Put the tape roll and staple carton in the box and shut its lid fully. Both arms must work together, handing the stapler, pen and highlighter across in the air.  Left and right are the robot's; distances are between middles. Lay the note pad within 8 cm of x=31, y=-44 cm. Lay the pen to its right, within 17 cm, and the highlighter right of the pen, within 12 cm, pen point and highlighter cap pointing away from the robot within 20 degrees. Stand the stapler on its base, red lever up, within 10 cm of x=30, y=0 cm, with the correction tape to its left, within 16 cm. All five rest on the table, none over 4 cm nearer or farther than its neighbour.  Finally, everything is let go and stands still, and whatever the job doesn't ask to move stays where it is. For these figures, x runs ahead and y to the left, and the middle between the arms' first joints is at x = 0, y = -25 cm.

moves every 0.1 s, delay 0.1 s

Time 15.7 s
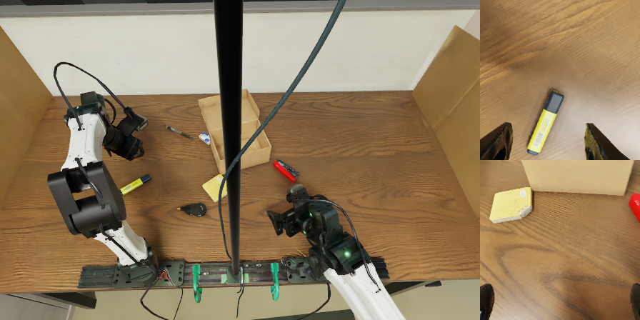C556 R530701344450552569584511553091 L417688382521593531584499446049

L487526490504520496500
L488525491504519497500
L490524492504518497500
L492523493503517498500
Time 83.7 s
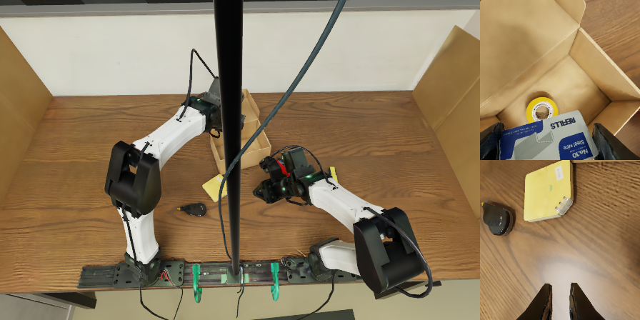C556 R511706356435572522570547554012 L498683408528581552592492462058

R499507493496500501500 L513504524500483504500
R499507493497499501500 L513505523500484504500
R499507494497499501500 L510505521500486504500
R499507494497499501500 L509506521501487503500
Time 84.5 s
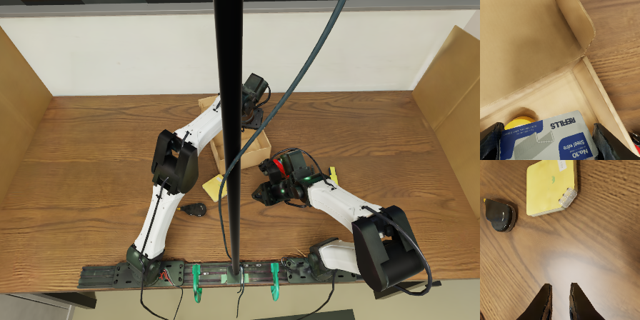C556 R511707355434573520570549552012 L508693418510587548598498482058

L498506507502493502500
L495505506502495502500
L494505504502496502500
L494506503502497503500
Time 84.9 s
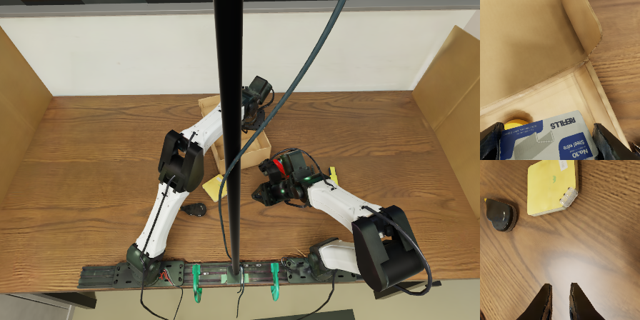C556 R510707354434572519569550552012 L509696419507588547599499487058

L493509502501497503500
L494508503501498503500
L495505504502498502500
L497502506503498501500
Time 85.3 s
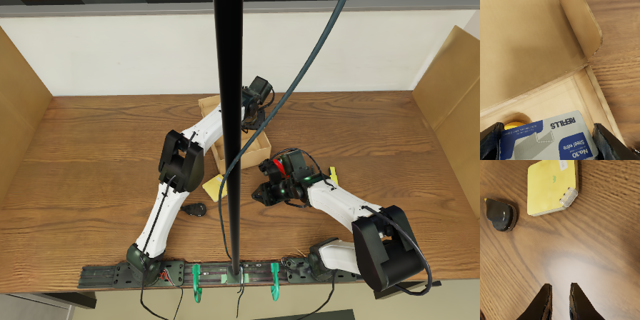C556 R510707354434572519569550552012 L509697420507588548599499488058

L496501505503498501500
L494503503502498502500
L493504502501498503500
L493504501501498503500
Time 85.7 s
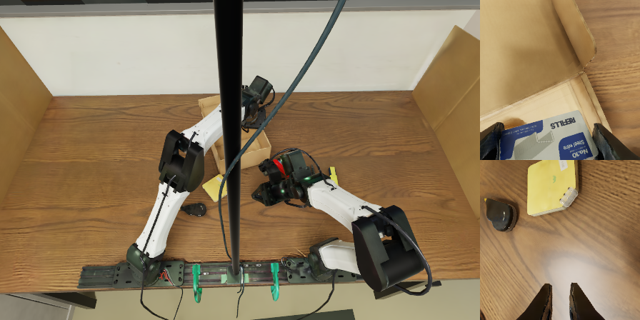C556 R510707354434572519569550552012 L510696421508586550599498488058

L493504501501498503500
L493504501501498503500
L494503500
L496500500
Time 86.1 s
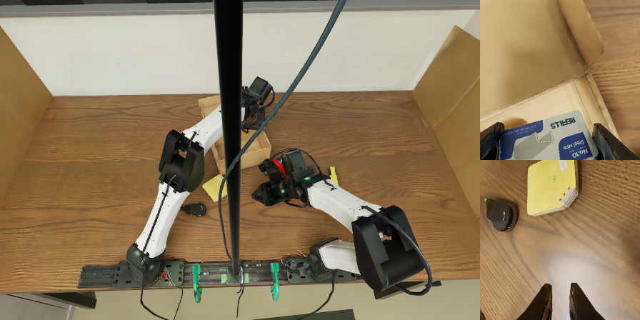C556 R510707354434572519569550552012 L509697421506587550599499489058

L497498501
L499496501
L500496500
L500496500
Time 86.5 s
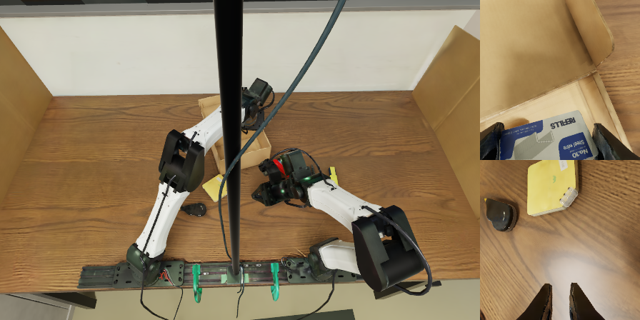C556 R510707354434572519569550552012 L508698421504587550599501490058

L500496500
L500496500
L500496500
L500496500
L500497500
L500497500
L500497500
L500497500
L500496500
L500496500
L500496500
L500497500
L500497500
L500498500
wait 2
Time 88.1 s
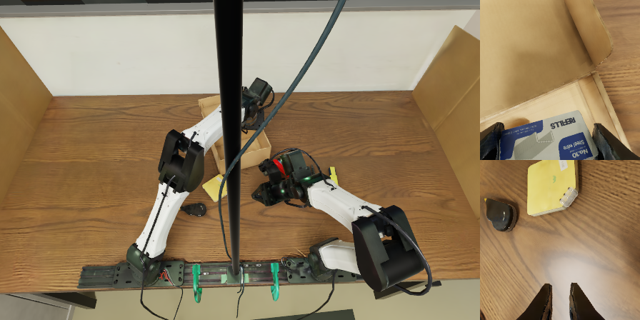C556 R510707354434572519569550552012 L508697421504586550599501490058

hold
R511495510504500496540 L499501500499500500500
R521490520508501492540 L498501501497499501500
R523486526511501491532 L499501501497499501500
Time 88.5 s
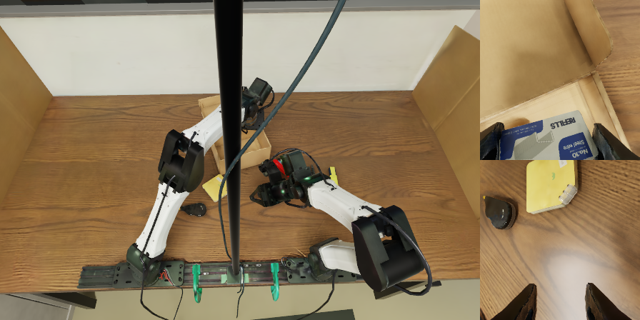C556 R512708354435574518570549551042 L507698420504587550599501490058

R526481533514499491514 L502514502498499500500
R530483531513497489507 L502535502497500501500
R530486529512496488500 L499549498495500503500
R532486531513494487500 L498553495494500504500
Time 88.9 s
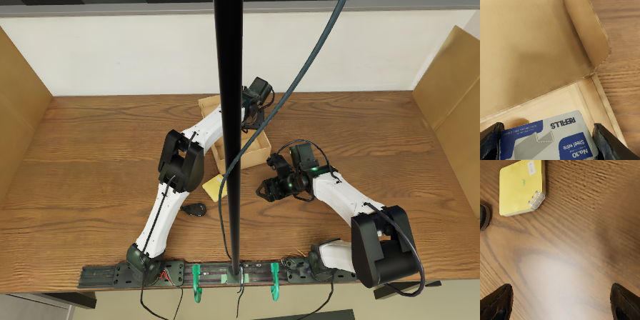C556 R521706361444579524575537554065 L508700421504587550600501490058

R536486532512493486500 L499551496495500503500
R528488527510493489500 L499541497495500502500
R528488527511492489500 L498540496495500503500
R531488528510492488500 L499541497496500502500
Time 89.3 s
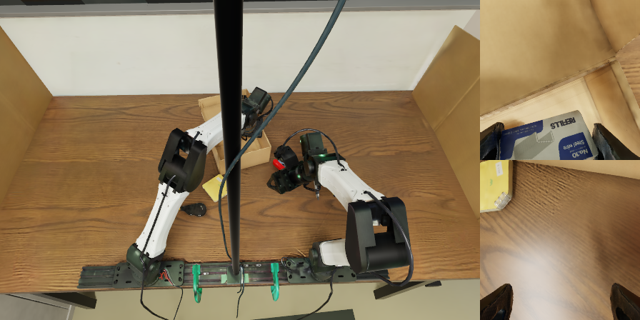C556 R530705368451583526576525560065 L508707420504587550600501491058

R535489531509492487500 L498543496495500503500
R535489532509492486500 L497543495494500503500
R533491530508492487500 L499535497495500503500
R532493529507492487500 L499533496495500503500
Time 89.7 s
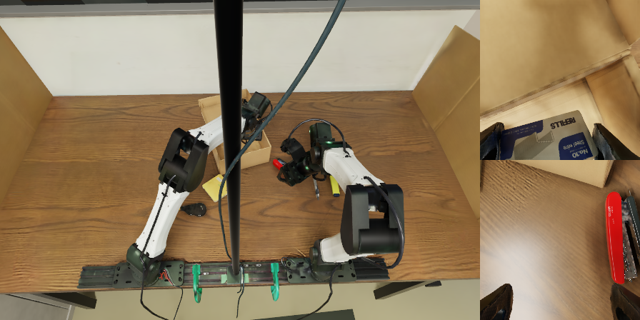C556 R538704375458587528574515565065 L508711420504587550600501491058

R529495528506492488500 L498530497495500503514
R527496527505493489500 L498529497495500503510
R524497527505493489500 L498528497495500503500
R522497527505494490500 L498527497495500503500
